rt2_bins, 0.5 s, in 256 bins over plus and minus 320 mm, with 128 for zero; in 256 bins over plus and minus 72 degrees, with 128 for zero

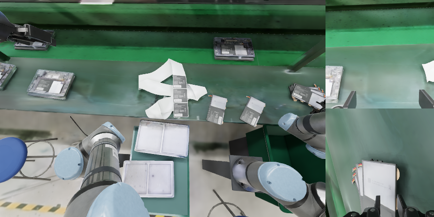R 368 -780 44, 63 -36 -69, -60 35 -73, 27. L 370 441 431, 48 0 -88, -2 -100 -1, 87. Camera 51 15 753, 33 6 -94, 7 -100 -4

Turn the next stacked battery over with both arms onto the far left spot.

0 127 129 127 122 117 128 178 128 128 128 128 128 128 1
